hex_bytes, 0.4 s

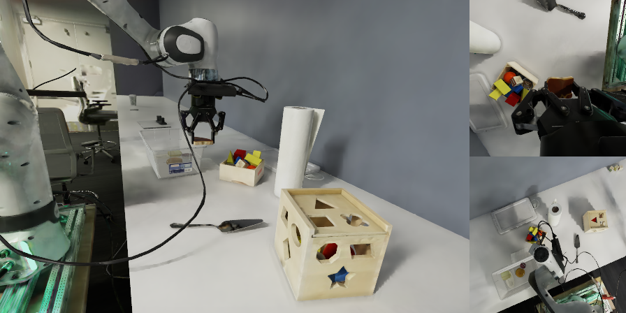R -94 194 736, 0 100 -5, -95 -2 -32, 62. Camera 350, 1 31 95, 100 -5 0

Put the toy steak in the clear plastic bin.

6139277447F58408B0C18
